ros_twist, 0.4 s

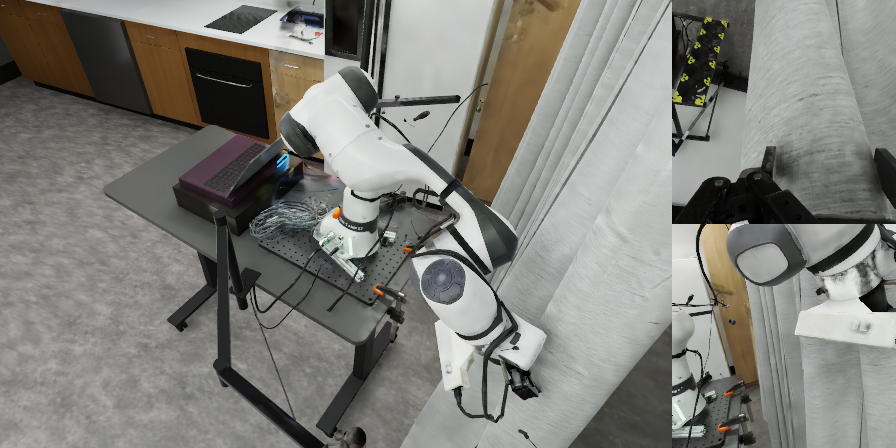R -338 -563 314, 32 -52 -79, 85 52 0, 72. Camera -857 -468 1075, 60 39 -70, 55 -84 0

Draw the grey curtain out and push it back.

twist: {linear: {x: 0.131, y: 0.023, z: 0.002}, angular: {x: 0.00, y: 0.00, z: 0.00}}
gripper: {position: 0.064}
